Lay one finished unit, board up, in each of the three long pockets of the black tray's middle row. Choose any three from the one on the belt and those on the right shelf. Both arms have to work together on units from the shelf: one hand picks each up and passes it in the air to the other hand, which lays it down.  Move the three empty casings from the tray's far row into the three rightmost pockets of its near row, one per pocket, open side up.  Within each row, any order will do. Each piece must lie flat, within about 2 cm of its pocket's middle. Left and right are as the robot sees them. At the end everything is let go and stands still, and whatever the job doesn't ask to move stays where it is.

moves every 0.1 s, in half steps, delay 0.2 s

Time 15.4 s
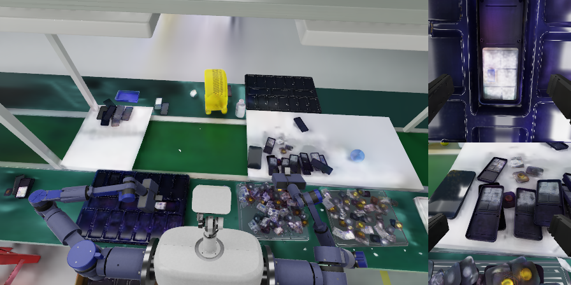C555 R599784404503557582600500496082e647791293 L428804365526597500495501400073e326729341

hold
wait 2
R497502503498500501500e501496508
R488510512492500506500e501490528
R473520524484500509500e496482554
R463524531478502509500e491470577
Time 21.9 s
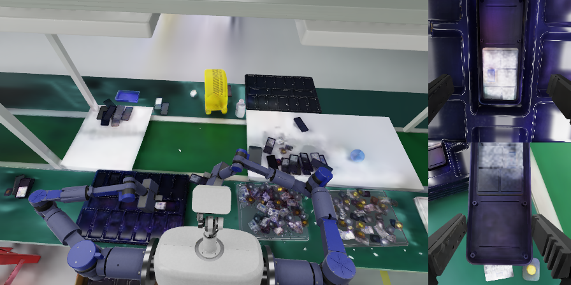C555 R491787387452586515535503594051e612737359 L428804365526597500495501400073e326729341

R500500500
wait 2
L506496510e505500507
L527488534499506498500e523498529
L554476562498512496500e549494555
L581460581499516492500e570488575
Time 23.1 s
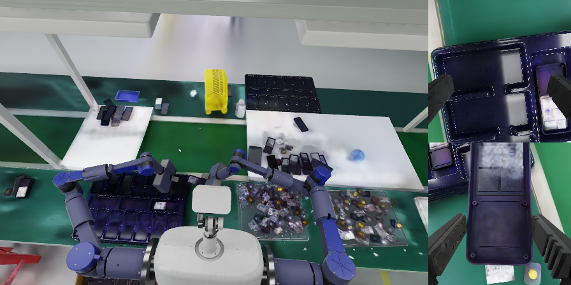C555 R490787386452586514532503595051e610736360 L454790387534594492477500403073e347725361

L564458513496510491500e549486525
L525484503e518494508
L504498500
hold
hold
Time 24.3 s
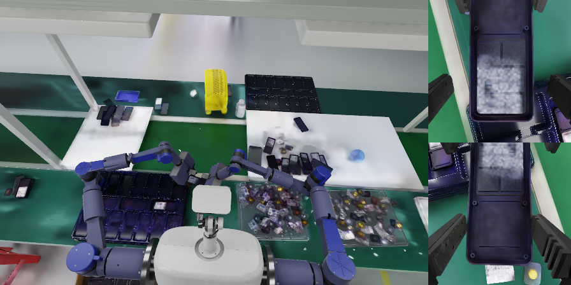C555 R490787386452586514532503595051e610736360 L475786390539591485467499406073e365723371

hold
hold
L500500500501500502460
L500500500501500502460
L501500502500500500460
L500500500500500500460
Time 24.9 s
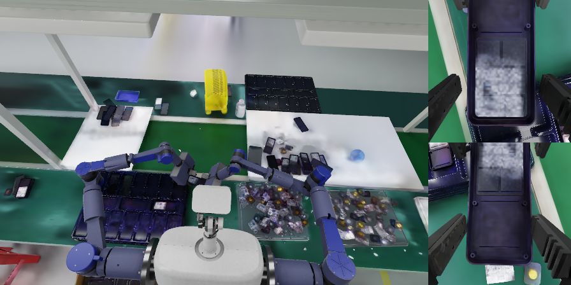C555 R490787386452586514532503595051e610736360 L475786390539591486468499405056e366723371

L500500500500500500460
L500500500500500500460
hold
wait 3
R500500500500500500514
R500500500500500500511
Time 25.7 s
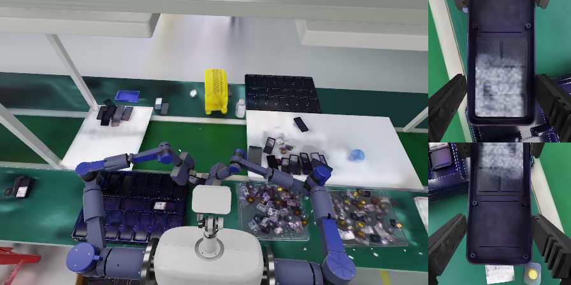C555 R490787386452586514532503595051e610736360 L475786391539591485468499405052e366723371

R500500500500500500508
hold
hold
hold
R500488500500500500511
R500476500500500500511
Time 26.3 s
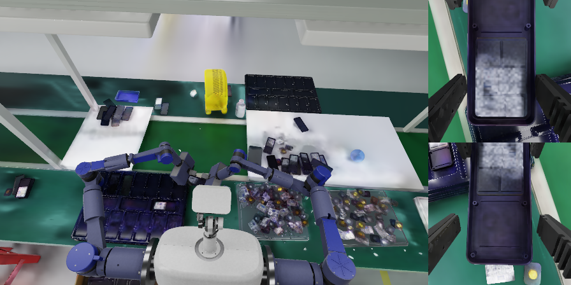C555 R490787386452586514532503595063e610736360 L475786391539591485468499405052e366723371

R500470500500500500505
R498470501
R498482501
R500496500
hold
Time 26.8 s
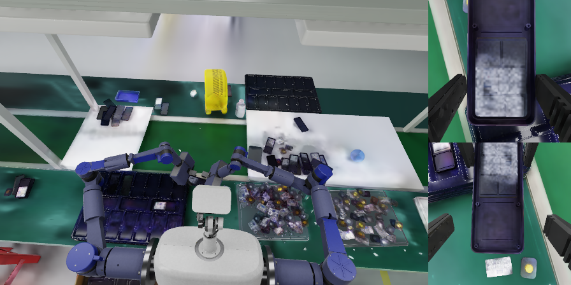C555 R490782387452587514532502595073e610733360 L475786391539591485468499405052e365723371

hold
L491502499e490508496
L466510497498498494490e461534479
L432520492493494488490e423564454
L391530489492488486490e391584426
L357540484493484488490e372590395
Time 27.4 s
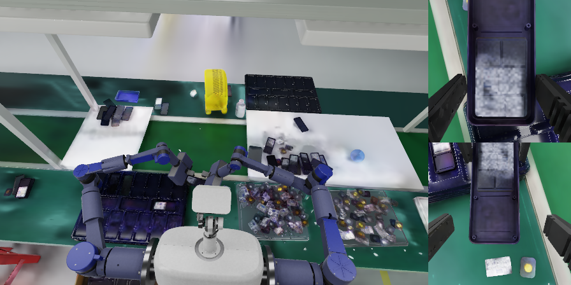C555 R490782387452587514532502595073e610732360 L471787390542590485469499405052e360728367

L324548473495482493490e365582363
L300552462500480500490e366560339
L288548447503480507490e375530324
L287536437502480516490e393498326
L305522432503484523490e417474342
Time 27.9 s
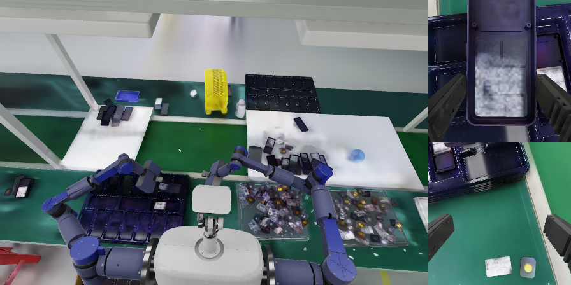C555 R490782387452587514532502595073e610732360 L428797384549586490482499402052e328745336

L335508436503490523490e438458367
L376502446501494519490e459456400
L427498465501496513490e477470440
L472500486e492488475
L494500496
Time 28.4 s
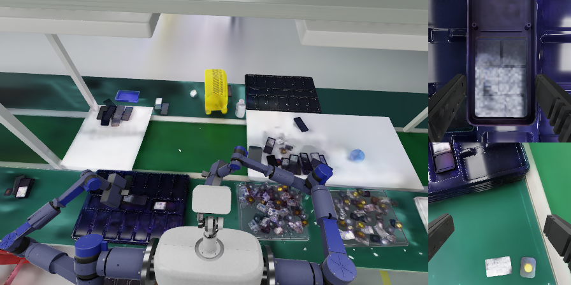C555 R490782387452587514532502595073e610732360 L386801369534594498493500400052e310740302

hold
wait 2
L500512500
L500524500
L500530500501500497490
L500528500
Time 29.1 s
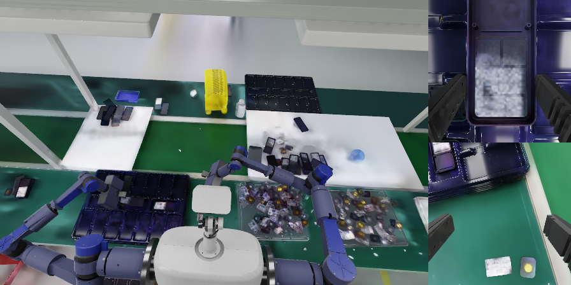C555 R490782387452587514532502595073e610732360 L384802368533594498493500400052e309739299

L499526498
L499524498
L499520498502502499490
L502514499
L502512499
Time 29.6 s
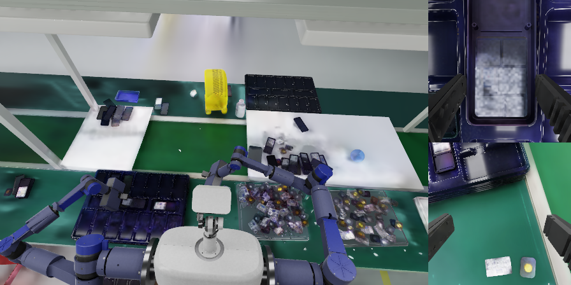C555 R490782387452587514532502595073e610732360 L384808368534594499493501400052e309739298

L500508500
L500506500
L500504500500500500515
L500502500500500500515
L500500500500500500512
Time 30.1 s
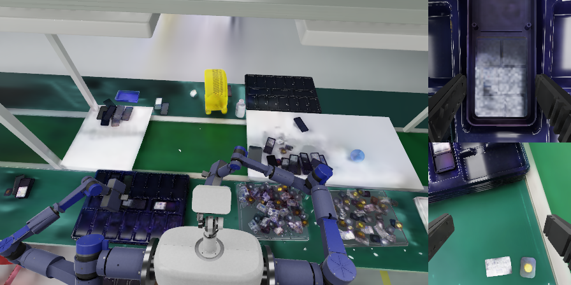C555 R490782387452587514532502595073e610732360 L384811368534594499492502400053e309739298

hold
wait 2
L500488500
L500476500
L499482498
L500480500500500500508
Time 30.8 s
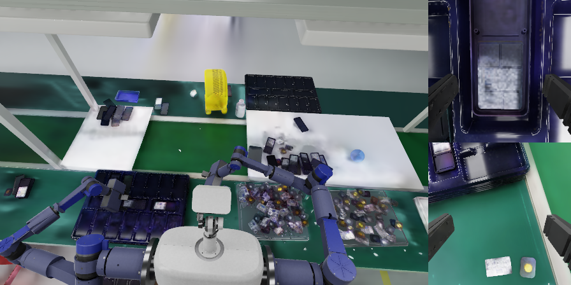C555 R490782387452587514532502595073e610732360 L384810368534594499492501400066e309739298

L500474500500500500508
L501474502
L501486502
hold
hold
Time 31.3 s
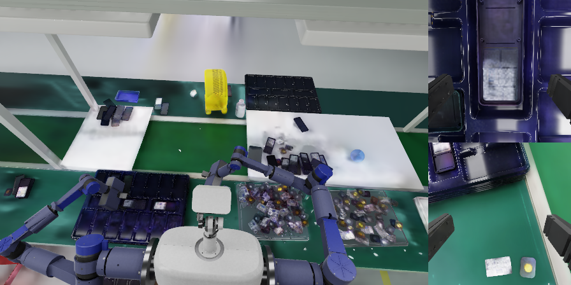C555 R490782387452587514532502595073e610733360 L385805368535594499492501400074e309738298

hold
R507500517500506500500e504504498
R526502558500524500500e507510497
R557506611501544497500e515516494
R596510653501564497500e520522492
R636516675501580497500e526528489
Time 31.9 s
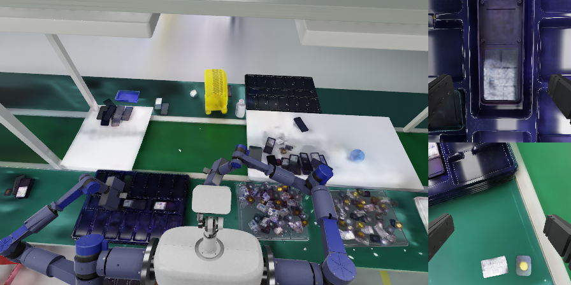C555 R494781395454587520543502590073e611734360 L385804368535594499492501400074e309738298

R675524683500590496500e527530487
R709530671500596494500e527530487
R733538644500598494500e528530484
R742540609500596494500e528530484
R732540575499588492500e524526486
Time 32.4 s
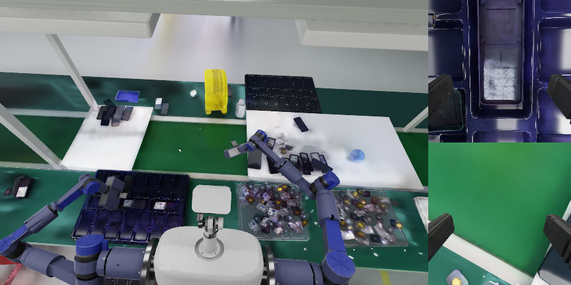C555 R538787440486588546595499531073e617741357 L385804368535594499492501400074e309738298

R700536543500574494500e521520487
R653528519500556494500e517516489
R592518507500532496500e510510494
R536506503499512498500e506504498
R506500500
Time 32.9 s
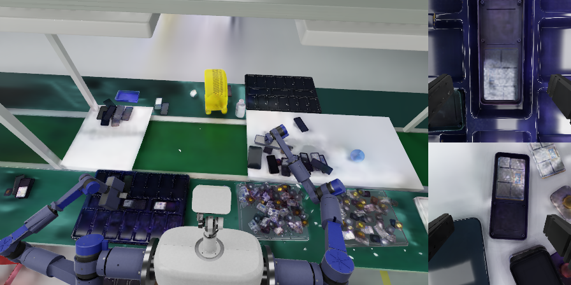C555 R589796455522588543593494464073e623746354 L385804368535594499492501400074e309738298

hold
hold
hold
R502512504503500501489
R505524507503500503489
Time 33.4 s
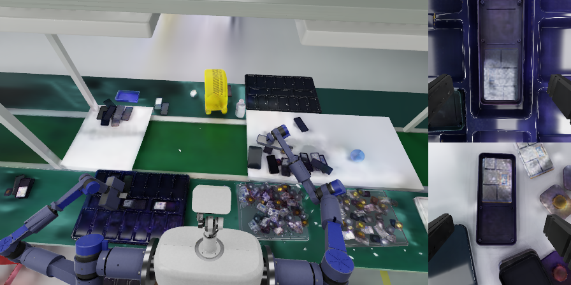C555 R592797455524588541592493461073e623747353 L385804368535594499492501400074e309738298

R505530507502500504495
R504528505
R504528505502500504500
R503528507503500503500
R505528507503502503500
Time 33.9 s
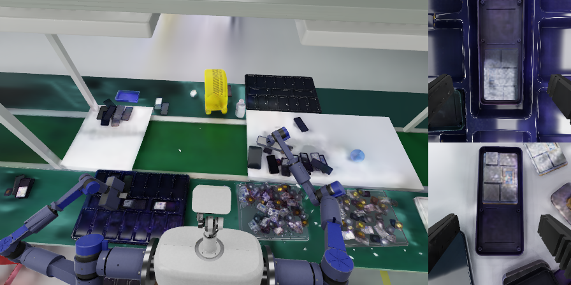C555 R591802456522587543592496461064e624750352 L385804368535594499492501400074e309738298

R504520505
R503514501
R501508502
R501506502
R501504502500500500460
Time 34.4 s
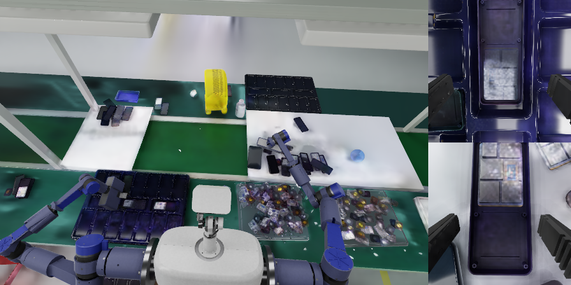C555 R592807458520587545592499461064e624752351 L385804368535594499492501400074e309738298

R500502500500500500460
R500500500500500500460
R500500500500500500460
R500500500500500500460
R500488500
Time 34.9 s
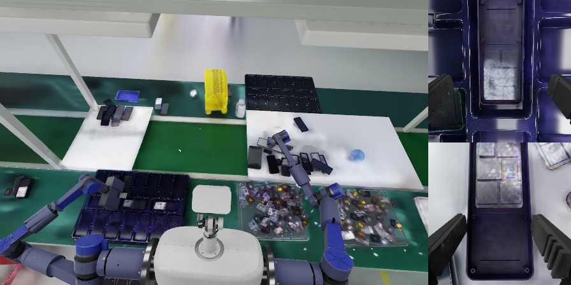C555 R593808458520587545592499460051e624752351 L385804368535594499492501400074e309738298

R500476500
R500472500
R500470500
R500470500
R501470502
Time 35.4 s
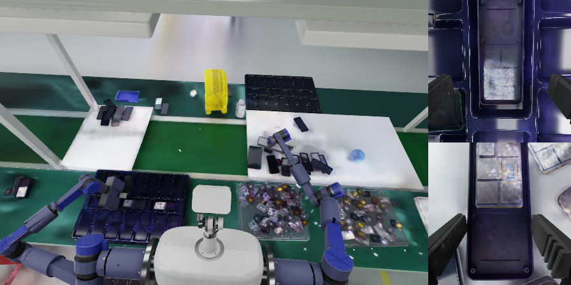C555 R593805457521587544592498460051e624751352 L385804368535594499492501400074e309738298

R500472500
R500472500
R500472500
R500470500
R500482500
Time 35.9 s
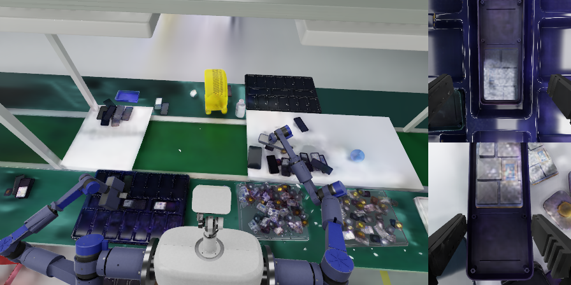C555 R593797457521587544591499460051e625748353 L385804368535594499492501400074e309738298

R501494502
hold
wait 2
R480498498500492500490e498500501
R424496488498472501490e488500503
R352494473496448502490e477500507
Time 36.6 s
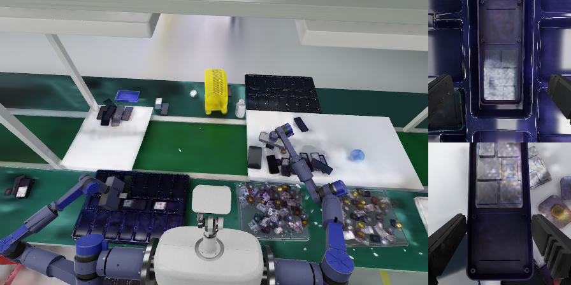C555 R593794458520587544592499461051e624746354 L385804368535594499492501400074e309738298

R289490447496426502490e467500509
R253488412499408503490e461502510
R237486373499398503490e458502509
R244486338499396503490e452500509
R268484312502396504490e454498508
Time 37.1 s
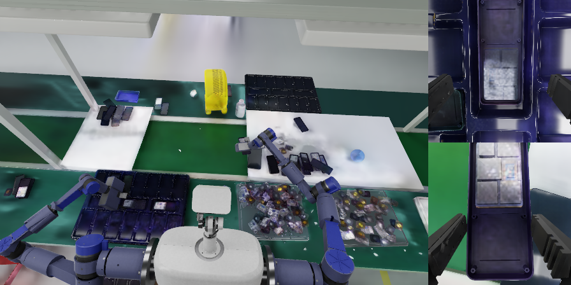C555 R544791443489588546597500523051e617746355 L385804368535594499492501400074e309738298

R308486303502404504490e459498506
R354490316502420504490e464496506
R399492351502438504490e472496505
R445494408501464502490e484498502
R482498466500488500490e494500500
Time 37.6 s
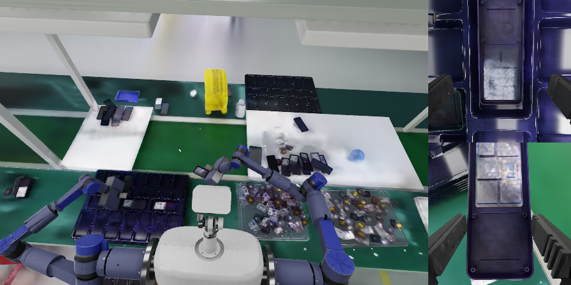C555 R493787395456587522545501589051e607746357 L385804368535594499492501400074e309738298

R498500494
hold
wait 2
L511500506499500498500e504506509
L544500523499500492500e515524535
L588496546498502484500e530542572
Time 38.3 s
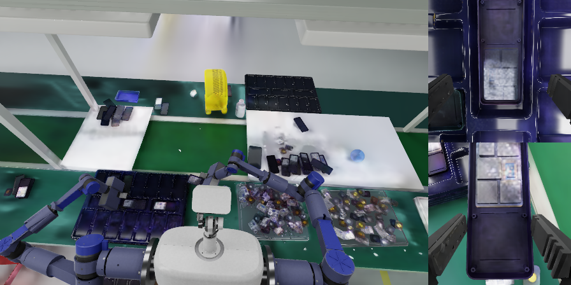C555 R488787388453587517536501593051e605746357 L385804368535594499492502400074e310739301

L630486563496506480500e550550609
L664470573497510482500e572544641
L687452574498516484500e591524662
L699438567500520489500e610498671
L695426553502520495500e623468666
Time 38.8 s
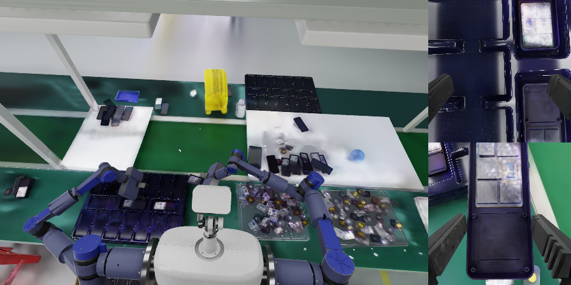C555 R488787388453587517536501593051e605746357 L415800382547588493488499401074e322747324

L682422537505522502500e629442650
L660426525506520508500e628426626
L631438513506516510500e615422595
L596452506508512510500e587432563
L555470501505506507500e553456534
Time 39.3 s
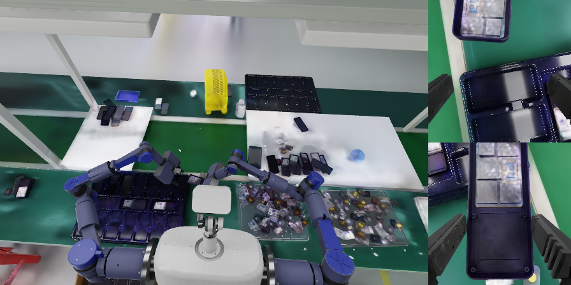C555 R488787388453587517536501593051e605746357 L461783392545588487471500404074e351738361

L522488500e521482513
L504498500
hold
hold
hold
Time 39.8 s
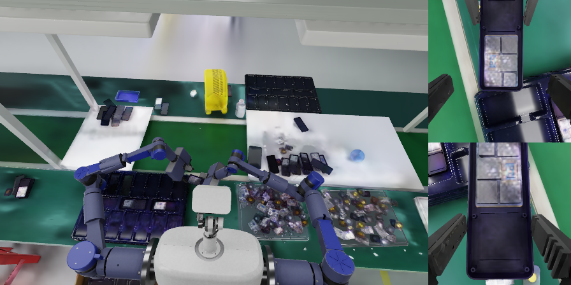C555 R488787388453587517536501593051e605746357 L472777393541590488467502406074e363729369

L506520500499500503500e510506502
L521556493496500506500e529518507
L524564490497502508500e532520509
L512534493e519512505
L504508498
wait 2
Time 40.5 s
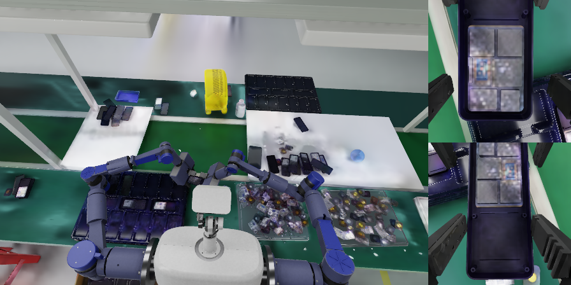C555 R488787388453587517536501593051e605746357 L474788391537592485467498406074e367732370

hold
L500498500500500500460
L498498501500500500460
L500500500500500500460
L500500500500500500460
L500500500500500500460
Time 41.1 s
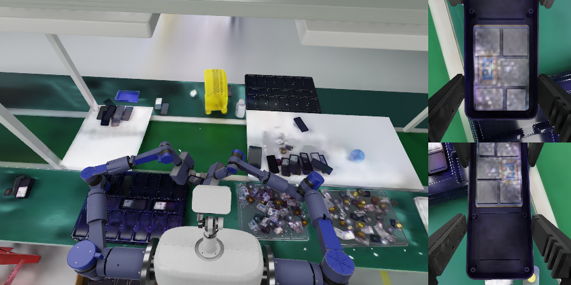C555 R488787388453586517535500594051e605746357 L474788392537592485467498406052e367732370

L500500500498500501460
hold
hold
hold
hold
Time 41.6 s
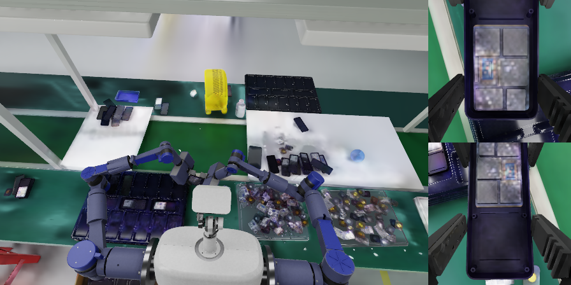C555 R488787387453587517535501594051e605746357 L474788392537592485466498406052e368732370

R499500498500500500514
R500500500500500500511
R500500500500500500508
hold
hold
hold
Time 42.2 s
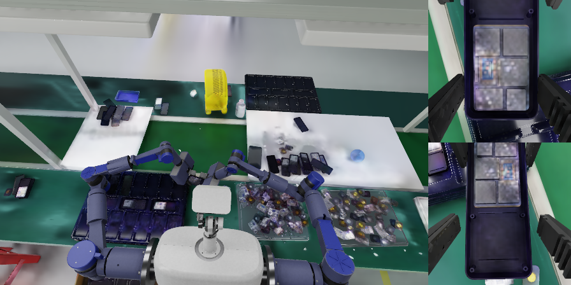C555 R488787388453587517535500594063e605746357 L474788391537592485467497406052e368732370

R500488500500500500511
R500476500500500500511
R500472500501500502505
R500470500
R498482501
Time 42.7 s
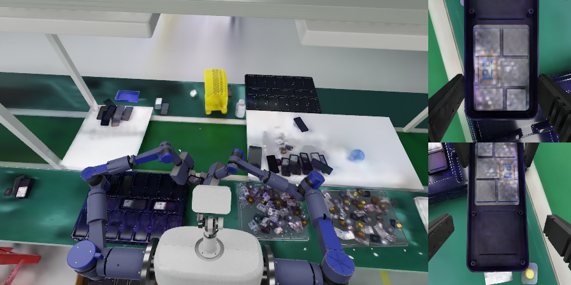C555 R488785387453587517535500594073e605744358 L474788391537592485467497406052e368732370

R498496501
hold
hold
L494502500499498498490e491508495
L478506505498498494490e474524485
L454512510495496489490e453546470
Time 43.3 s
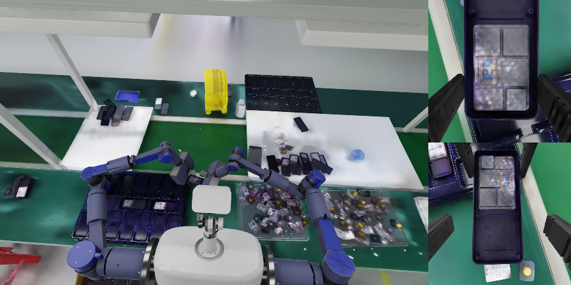C555 R488781388453586518535500594073e605743358 L474788392537592485467497406052e366734369

L426520515494492485490e432564450
L397530517494490485490e417576431
L366540517494488485490e406580409
L335550510495484487490e398576389
L307556500495480493490e394562369
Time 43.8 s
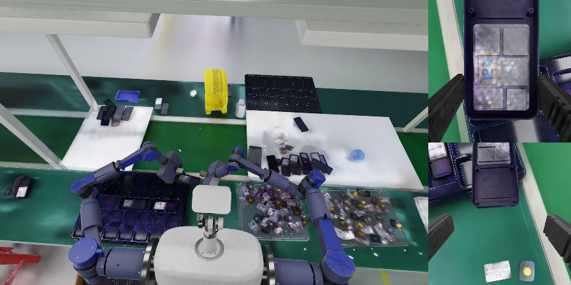C555 R488781388453586518535500594073e605743358 L456791395549586484471498404052e352746357

L283558484497480499490e397544356
L269554466502480504490e400524347
L262544449502482510490e407500344
L267528434502486514490e420476355
L281510426501488519490e432458368
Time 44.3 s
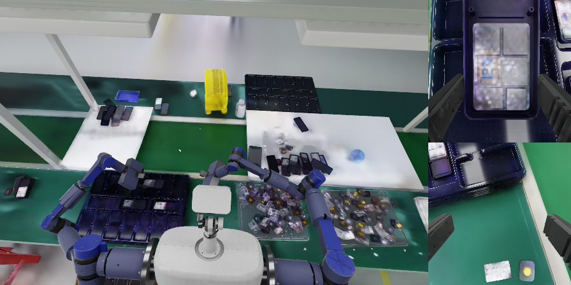C555 R488781388453586518535500594073e605743358 L402804393553584493487500401052e326758323

L303494426500492522490e446446386
L331482432502496521490e457442407
L366476443501498519490e469446426
L404476457499500513490e480456452
L446484475499500509490e488472472
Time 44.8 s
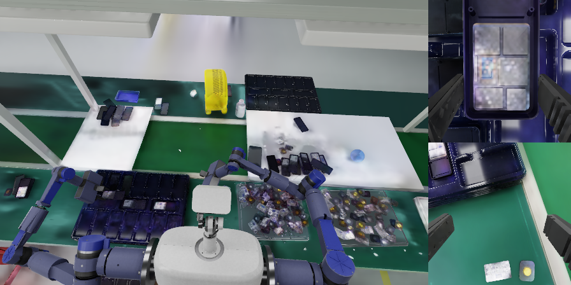C555 R488781388453586518535500594073e605743358 L351803376539592499493501400052e311748293

L480494489e495490489
L497500497
hold
hold
hold
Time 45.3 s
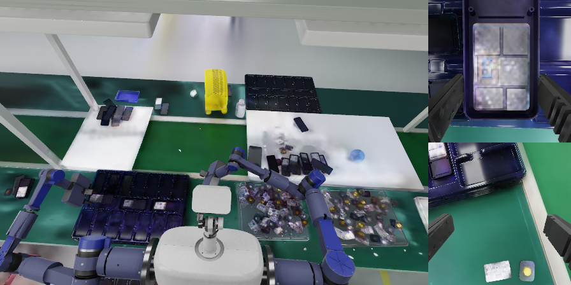C555 R488781388453586518535500594073e605743358 L341801371533594499493501400052e308742286

L497512499501500497490
L496522500
L495528498501498497490
L495528498504498498490
L495526498504498498490
L495524498
L497520497501498497490
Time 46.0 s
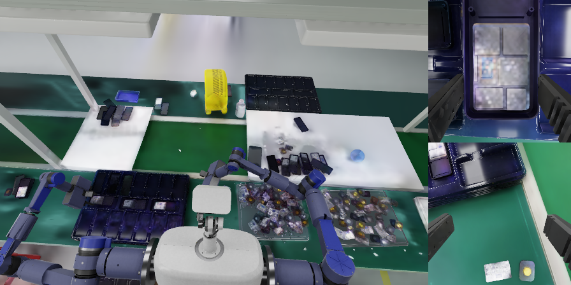C555 R488781388453586518535500594073e605743358 L340806371535594500494503400052e308743284

L497514499
L497512499
L500508500
L500506500
L500504500500500500515
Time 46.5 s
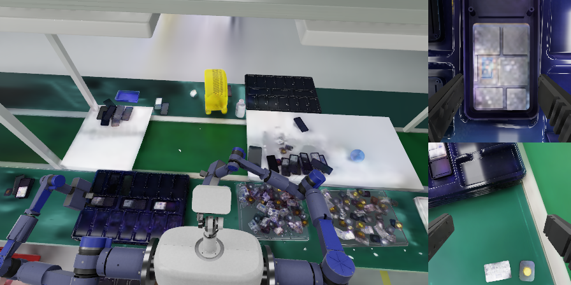C555 R488781388453586518535500594073e605743358 L339810370536593502495504400052e308743283

L500502500500500500515
L500500500500500500512
hold
hold
hold
